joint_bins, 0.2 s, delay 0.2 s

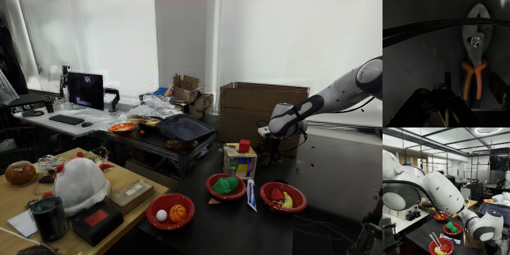R joints -41 85 20 -57 -23 144 -122, 666 -342 21, 14 3 -99, -98 -14 -14, 54. Camera 247 611 586, 69 -63 -35, -67 -74 0

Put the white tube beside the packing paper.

124 109 128 105 127 132 131 154
